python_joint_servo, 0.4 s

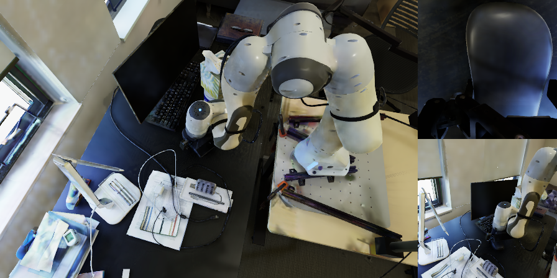R joints 11 33 -9 -136 -22 176 64, 513 20 18, 14 -10 -98, 60 80 0, 84. Camera 340 475 1015, 10 -44 -89, -98 -22 0
arm.servo_j([0.186, 0.568, -0.156, -2.377, -0.389, 3.078, 1.114])
arm.gripper.move(0.084)

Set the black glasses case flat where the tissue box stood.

arm.servo_j([0.187, 0.561, -0.157, -2.385, -0.391, 3.073, 1.112])
